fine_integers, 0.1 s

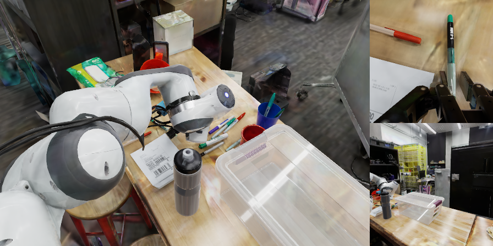R 486 571 15, -20 55 -81, 95 30 -3, 25. Camera 159 -11 772, 38 57 -73, 83 -55 0
48554,57099,1530,-15300,-20746,-4655,2455

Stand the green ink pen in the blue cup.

49002,57016,839,-15370,-20977,-4819,0
